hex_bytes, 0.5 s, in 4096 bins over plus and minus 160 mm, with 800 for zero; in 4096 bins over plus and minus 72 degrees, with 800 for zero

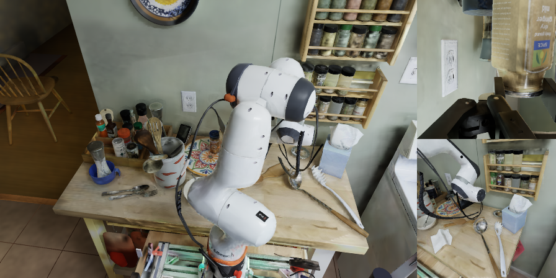R 84 790 1008, -90 21 39, -40 1 -92, 39. Camera 979, 0 64 77, 100 0 0

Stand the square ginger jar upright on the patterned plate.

A0380D8AD8047FD7FFFE4
